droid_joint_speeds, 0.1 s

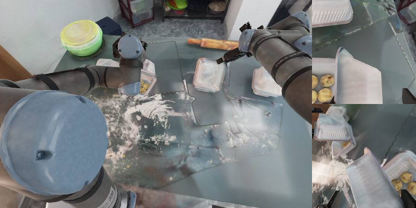R joints -87 -124 -79 -76 140 -46, 669 -180 188, -13 76 -64, 64 -43 -64, 88. L joints -88 -104 -117 -12 97 -72, 641 203 185, 60 15 -79, 79 -28 55, 87. Camera 65 -25 781, 49 15 -86, 19 -98 -6

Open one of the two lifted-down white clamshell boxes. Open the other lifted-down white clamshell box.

[0.03, 0.12, -0.13, 0.07, -0.09, -0.25, 0.00, -0.21, -0.14, 0.31, -0.41, 0.32, -0.12, 0.00]
